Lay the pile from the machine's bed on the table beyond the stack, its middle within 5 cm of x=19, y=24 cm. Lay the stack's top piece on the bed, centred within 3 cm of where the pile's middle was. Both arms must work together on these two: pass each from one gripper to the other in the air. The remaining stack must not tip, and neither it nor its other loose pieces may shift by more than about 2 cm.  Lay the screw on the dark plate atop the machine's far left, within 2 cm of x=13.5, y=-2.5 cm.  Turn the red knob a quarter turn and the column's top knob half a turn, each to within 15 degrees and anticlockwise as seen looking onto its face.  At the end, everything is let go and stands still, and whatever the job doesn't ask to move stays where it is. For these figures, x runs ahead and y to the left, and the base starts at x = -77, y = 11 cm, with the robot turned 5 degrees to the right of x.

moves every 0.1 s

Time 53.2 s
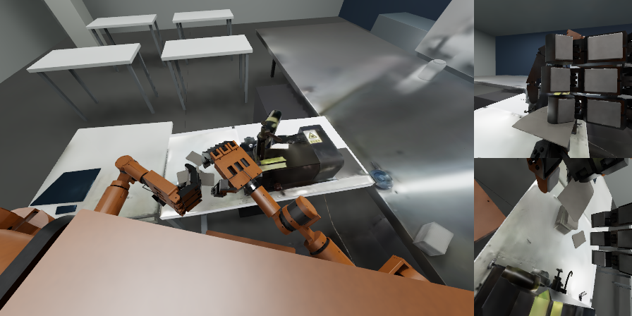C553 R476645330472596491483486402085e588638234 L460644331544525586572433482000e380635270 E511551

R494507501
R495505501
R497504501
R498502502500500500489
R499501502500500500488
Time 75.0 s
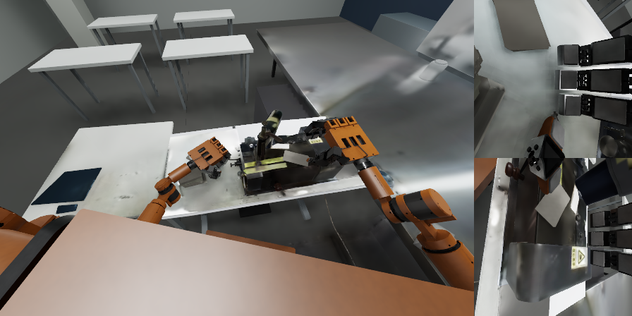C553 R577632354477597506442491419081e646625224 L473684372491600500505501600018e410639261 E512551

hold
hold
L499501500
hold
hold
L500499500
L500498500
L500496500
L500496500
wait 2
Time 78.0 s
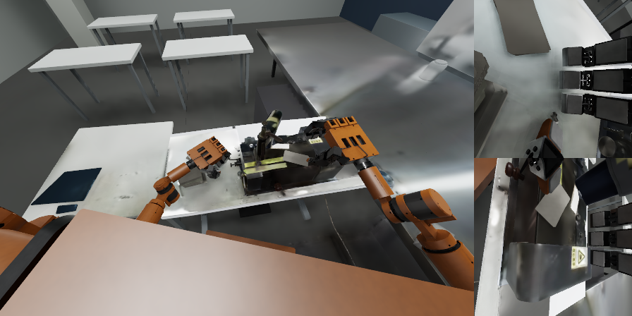C553 R577632354477597506442491419081e646625224 L472683372490600500505501600027e409639260 E512551

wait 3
L499500501
L499499501
L499502501500500500494
L500505500500500500494
L500504500500500500495
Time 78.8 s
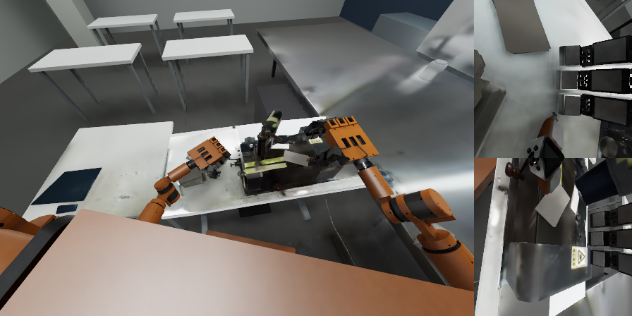C553 R577632354477597506442491419081e646625224 L473684372491600500505501600017e409639261 E512551

L500503500500500500493
hold
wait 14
L499500501
L499499501
L499498501
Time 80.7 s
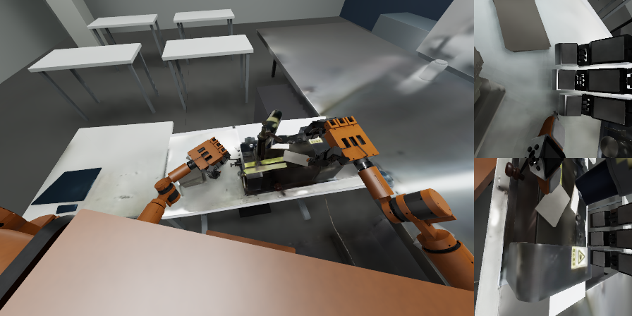C553 R577632354477597506442491419081e646625224 L473684372491600499505501600013e409639261 E512551

L499498500
hold
L499499500
L500498501
L500498500
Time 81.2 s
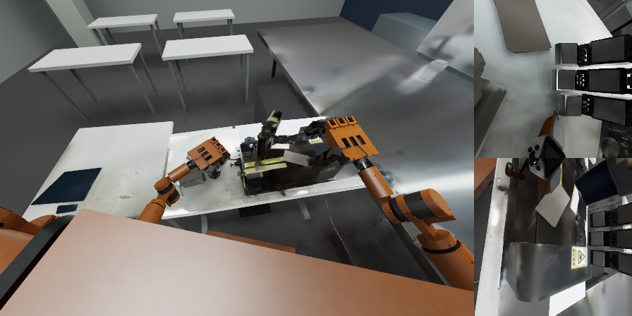C553 R577632354477597506442491419081e646625224 L473684372491600499505501600013e409639261 E512551

hold
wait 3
L500499501
L500498500
L500497500
L500497500
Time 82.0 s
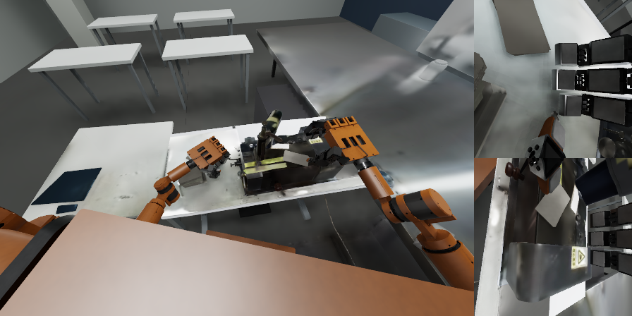C553 R577632354477597506442491419081e646625224 L472683372491600500505501600013e409639261 E512551

L500497500
L500496500
L500496500
L500496500
L500498500
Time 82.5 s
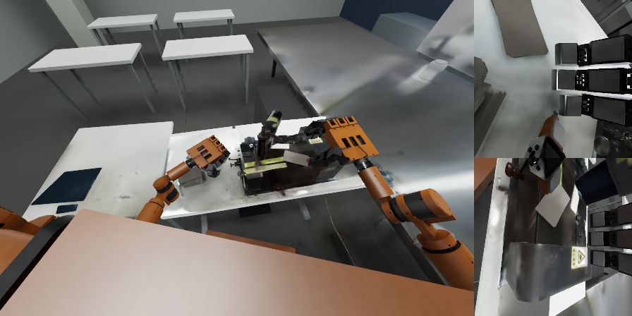C553 R577632354477597506442491419081e646625224 L472682372491600500505501600013e408639260 E512551

hold
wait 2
R499501495501497497500 L499493500
R497502491502493494500 L497486500
R494504483504487488500 L497476500501500498500
R492506476506482484500 L497468501501499496500
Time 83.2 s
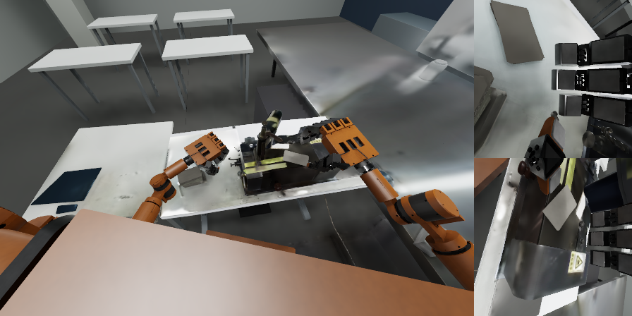C553 R575634348488599508454502411081e652621223 L472674372493600500505501600013e407639260 E512551

R490508473508480484493 L503469505502498490500
R490509472509480485493 L510473509504497485500
R489511473511481486500 L518467509503498485500
R488512473514481487495 L523462509502498487500
R487514474515481490491 L528463509501499492500
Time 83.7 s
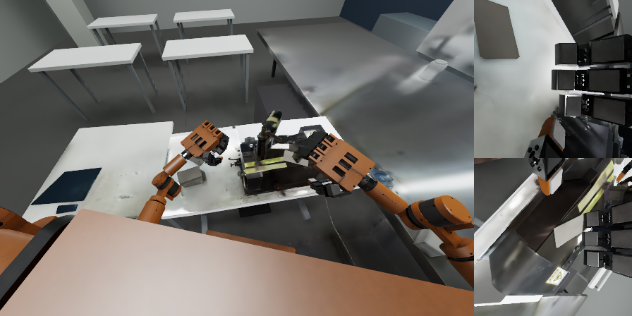C553 R570639334510595530492531405067e654619217 L479657376515599504500496600013e414638260 E512551

R484516473516481491500 L531464507499500497500
R484516477518483491496 L533468507499501502500
R485517479519484492495 L535472507499501505500
R485518481520484492496 L540480508499501508500e514494520
R485519484520485493495 L543487509500500510500e517492523
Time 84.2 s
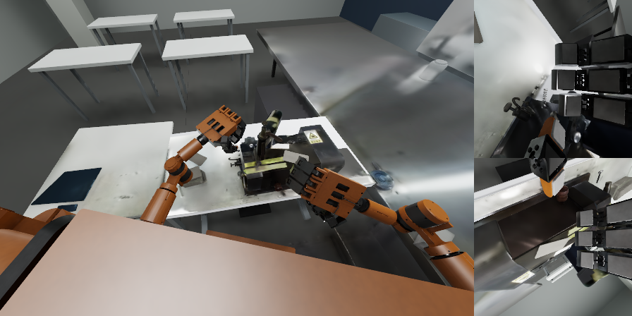C553 R563648324510575565526561425054e648624216 L499643380509600501502499600013e420636268 E512551

R485521486520485493496e484510512 L532501506501500507500
R484520488521484492495 L522511503501500503500
R486523491520484491500 L513513500
R485522492519484491500 L506512500
R486523495518483490500 L503509500
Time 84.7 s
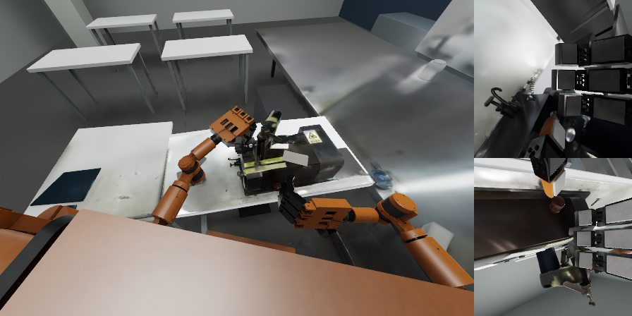C553 R555660319497544590554576464050e641628227 L508647381504600502502498600013e426634270 E512551

R485524496517482490500 L501507499e494501502
R486524497516481490500 L500503499e491502503
R486522500515480490500
R489517507510485493500 L500498500500500500512
R490510512505490496500 L500496500500500500512
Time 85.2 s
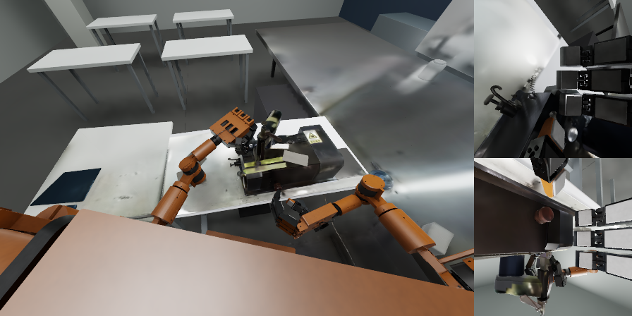C553 R550671319474524594571571501050e634626246 L508648381505600502502498600021e425634271 E512551

R495505512502495498500 L500492500500500500509
R497499510 L500489500500500500506e488501507
R499499505 L496484500e482502509
L493480500
L495488501
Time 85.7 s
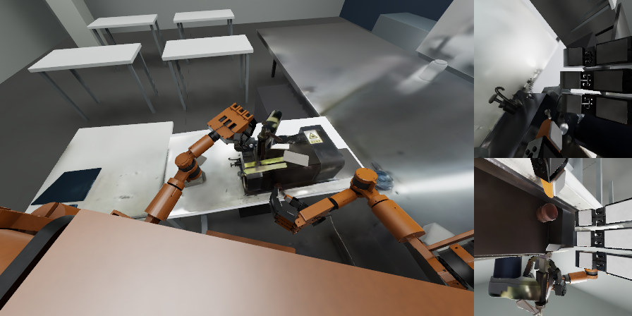C553 R548672323471522593571570505050e630624254 L507642381505600501502499600030e418635274 E512551

L498498501
hold
hold
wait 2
R496501512
R493503525
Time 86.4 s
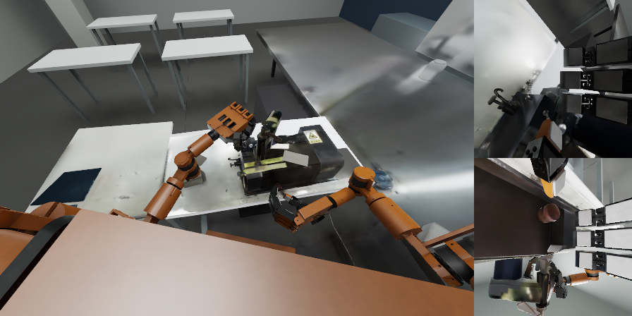C553 R548673327471522593571570505050e628623257 L507641381505600501502499600030e418635274 E512551

R494503525
R496500521
R496498514
R497499510
R499499505500500500480
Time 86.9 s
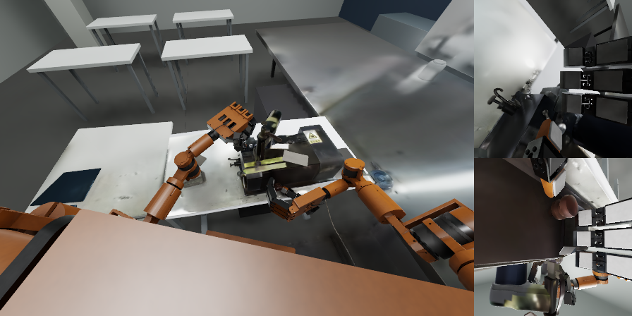C553 R546673335471522593571570506050e619619267 L507641381505600501502499600030e418635274 E512551

R499499500500500500480
R500500500500500500494
R500500501500500500491
R499499500500500498500e499503495
R500499500501500495500e504505491
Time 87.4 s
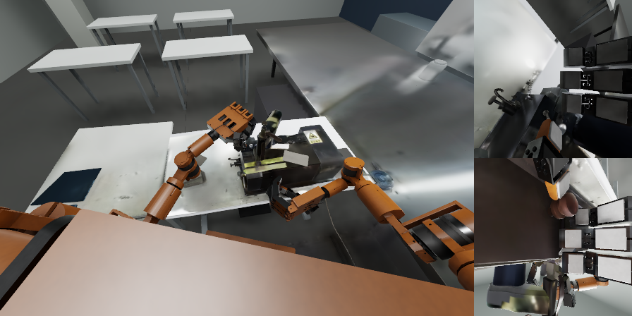C553 R545673335472523593573568506022e619620267 L507641381505600501502499600030e418635274 E512551

R502501500502500487500
R501500501503500480500
R503499502505501475500
R503498502506501472500
R503498503505500475500
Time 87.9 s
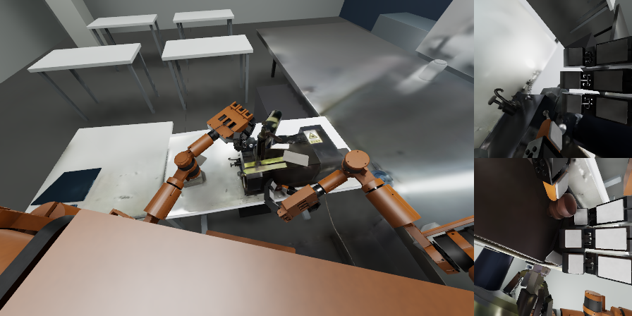C553 R545674335482527595594533509022e628620262 L507641381505600501502499600030e418635274 E512551

R502497504505500478500
R502496504504501485500
R502496505502501492500
R501497503501501497513
R501497502501501499513e493506496
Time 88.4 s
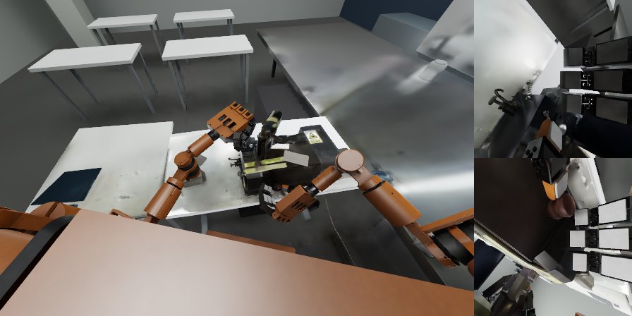C553 R545674334486528595598514510033e628618264 L507641381505600501502499600030e418635274 E512551

R502496504501501500516e492506496
R502496506501501500515
R502497505500501509500
R502497504498501519500
R502498504496502529500
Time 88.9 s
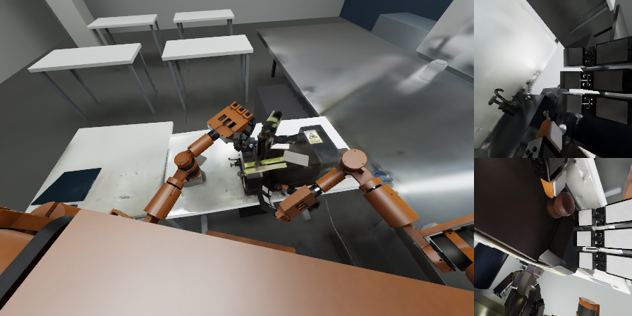C553 R544673334479526594593535511049e626621262 L507641381505600501502499600030e418635274 E512551

R503499504494502536500
R503499503494502530500
R502500501495502522500
R500499500497501511481
R499499499498500502481
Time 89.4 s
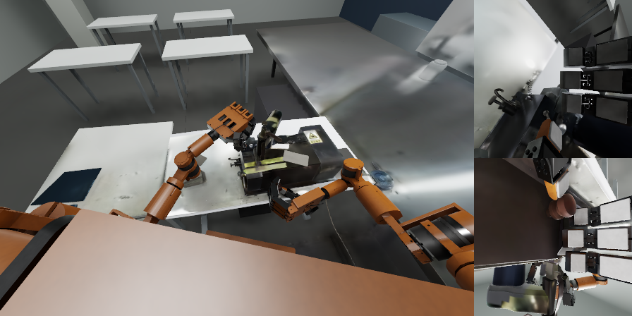C553 R545673335471523593572569506029e617620267 L507641381505600501502499600030e418635274 E512551

R498498501500500500494
R499499502500500500491
R500499501501500498500
R499499500501500496500
R500500501502500487500 L496489502499503497500
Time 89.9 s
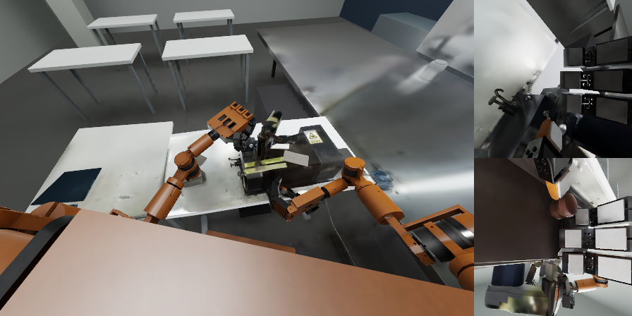C553 R545673335472524593576565506021e619620266 L507641380506600500503499600030e417635276 E512551

R500499501503500480500 L492480504498506493500
R503499503505501475500 L490461506499514487507
R503498503505501472500 L490444505500520483507
R502496503505500475500 L498436500504523486505
R503497504505500478500 L505434496507524488506
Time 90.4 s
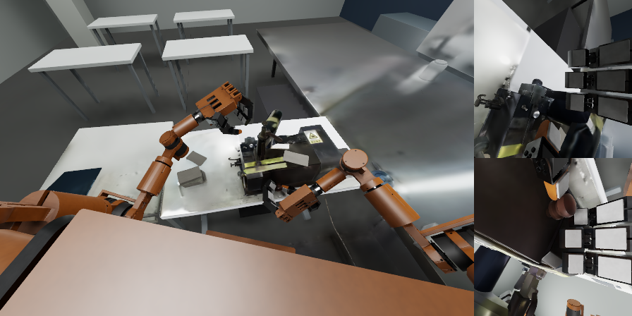C553 R545674335484528595596525509021e627620262 L503616382528596497533493594041e412628294 E512551

R502496504504501485500 L514435490511525493504e510468551
R501496504503501492500 L520438485513525497507e515460552
R501496503502501497513 L524448478512526503505
R502496503501501499513 L527453473513526507505
R502497504501501500517 L527463467511524510500
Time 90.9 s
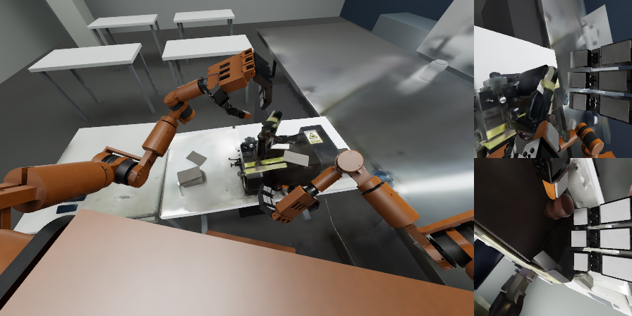C553 R545674334486528595598514510040e627620263 L515588371526597503573479565049e418607319 E512551

R501496506501501500515e494504498 L527474462508524514500
R502497501500501505500e498507491 L522491470505518512500
R502498493499501511500 L517504479502511509500
R504498488498501519500 L511507491500505505500
R506499484496501526500 L506506499
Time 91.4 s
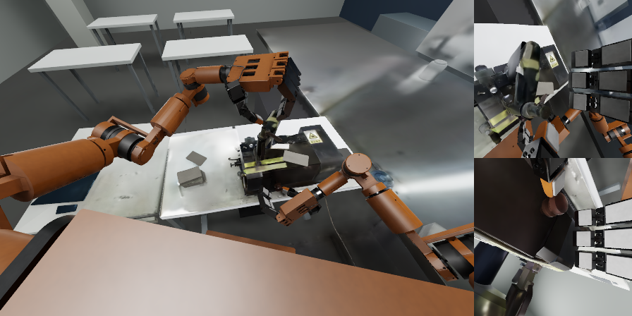C553 R545673330479526594593536510048e627623257 L525588359510599503589490545050e427590327 E512551

R507498481495501531500 L502503501
R508499480494501534500
R506498486495501522500 Le506501498
R505498494497501509500 Le506501498
R502497499500501503500
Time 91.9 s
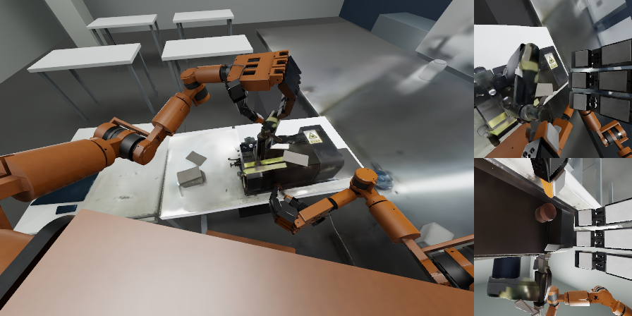C553 R548672323471522593572569506048e626627252 L526587359510599504589489545050e429589326 E512551

hold
hold
hold
R500499502
hold
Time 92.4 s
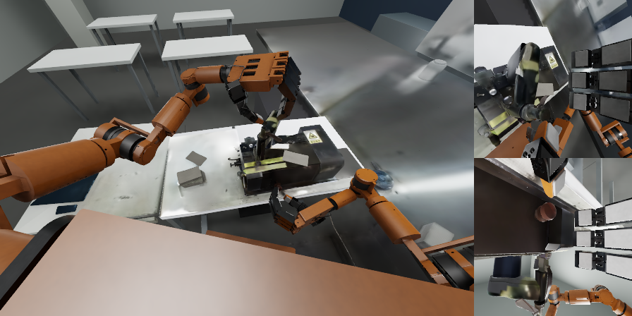C553 R548672323471522593571570506048e626626252 L525587359510599504589489545050e429589326 E512551

hold
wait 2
R497502513
R493504525
R494502525
R496500520
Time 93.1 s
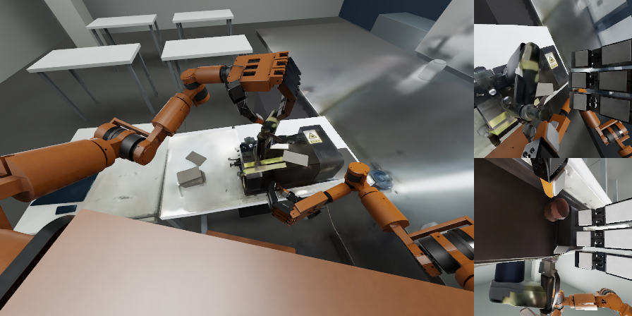C553 R546673331472522593572569505048e621624260 L525587359510599504589489545050e429589326 E512551

R496499514
R498499510
R499499505500499500481
R500499500500499500481
R500499500500500500495
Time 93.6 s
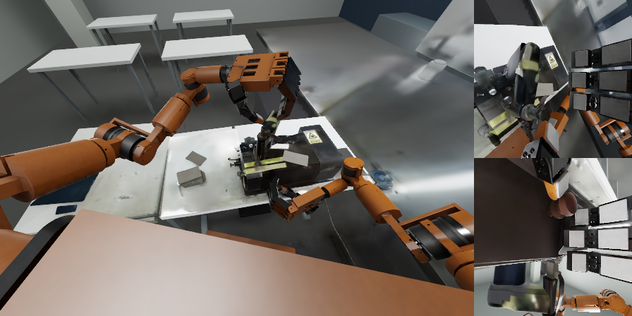C553 R545673335471522593572569506026e616620267 L525587359510599504589489545050e429589326 E512551

R500500501500500500492
R500500501500500499500
R500500500501500497500
R500500500502500489500
R500500500502500482500
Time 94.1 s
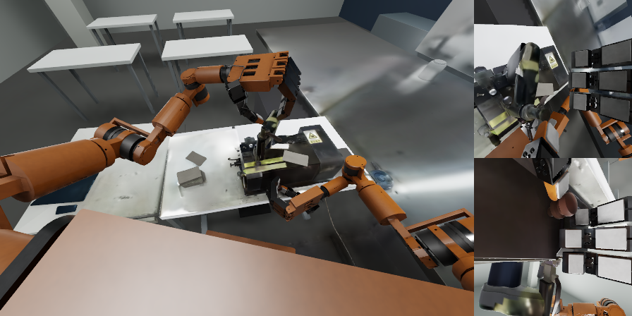C553 R545673335474525593579561507022e620621264 L525587359510599504589489545050e429589326 E512551

R502500501504501478500
R502499501505500475500
R500497501505500478500
R501499501504500481500
R500499501503500487500
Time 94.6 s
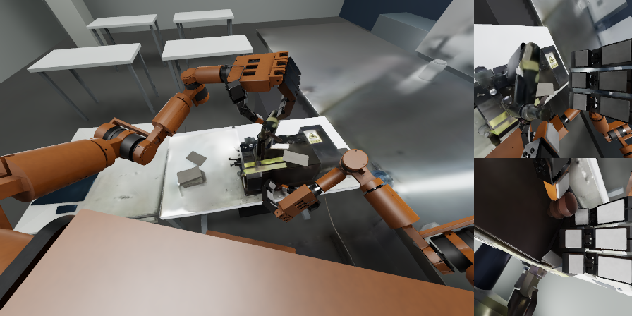C553 R545673335484527595596525509022e626621261 L525587359510599504589489545050e429589326 E512551

R499499500502499493500
R499499500501499497513
R500500499500500499513
R500500500500500500516
R500499502500500500514
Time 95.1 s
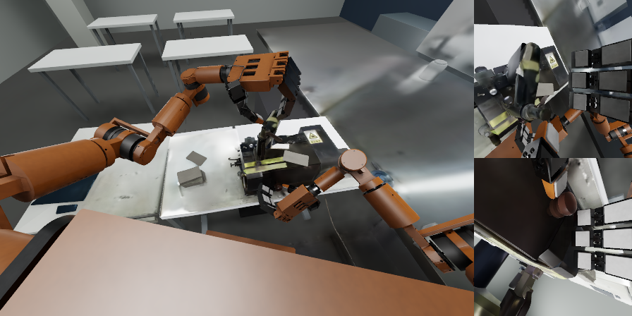C553 R545673335485526595597521510045e626620262 L525587359510599504589489545050e429589326 E512551

R500499501498500509500
R500500500497501518500
R500500500496501526500
R500500500495500532500
R500501499494500527500
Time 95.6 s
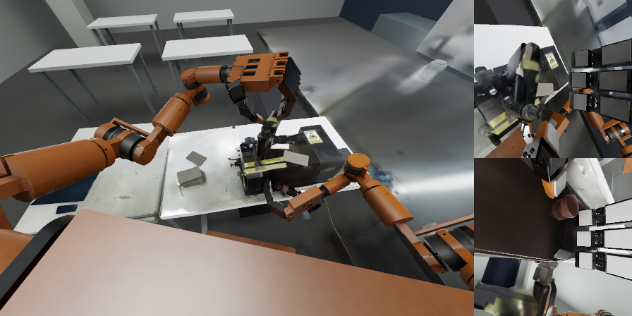C553 R546673335474523594581559507048e623622262 L525587359510599504589489545050e429589326 E512551

R500502499495501520500
R500501499497501510481
R499498499499500502481
R498499501500500500495
R500500502500500500492
